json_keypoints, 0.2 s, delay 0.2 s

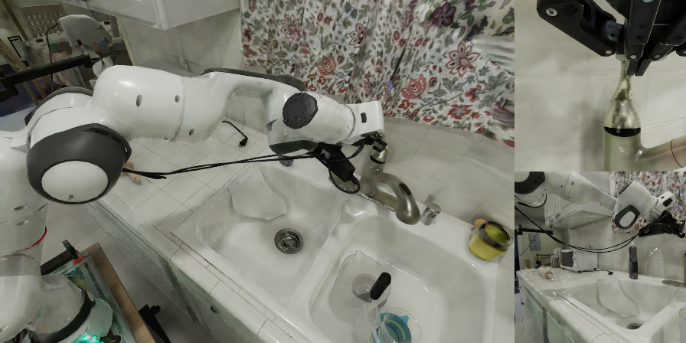R 814 -332 256, 82 -22 -53, -26 -97 1, 5. Camera 187 -490 687, 51 50 -70, 70 -72 0
{"arm": {"points": [715.8, -305.1, 318.6, 817.5, -319.7, 255.4, 811.2, -343.8, 255.7]}}

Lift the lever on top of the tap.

{"arm": {"points": [718.2, -305.8, 320.0, 819.8, -320.1, 256.5, 813.5, -344.0, 256.6]}}
